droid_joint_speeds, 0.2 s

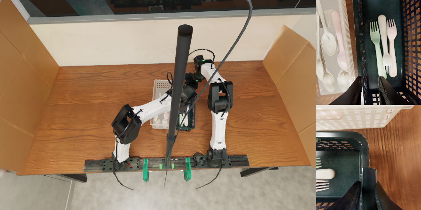R joints 5 128 112 -64 -23 -74, 463 -148 88, 8 40 -91, 99 -17 1, 17. L joints -56 105 89 -54 -13 -40, 275 -72 141, 38 -11 -92, -23 -97 3, 22. Camera -199 46 985, 51 -1 -86, -3 -100 -1

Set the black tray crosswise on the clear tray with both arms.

[-0.23, -0.10, -0.16, -0.01, -0.01, -0.11, 0.87, -0.49, -0.11, -0.54, 0.72, -0.43, -0.27, 0.78]
